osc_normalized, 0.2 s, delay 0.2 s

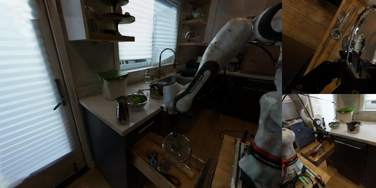R 394 61 -78, -19 -8 -98, -46 89 2, 18. Camera 172 651 443, 62 -69 -38, -74 -67 1

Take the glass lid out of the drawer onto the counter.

[0.038, -0.014, 0.104, -0.221, -0.057, 0.044, 1.00]
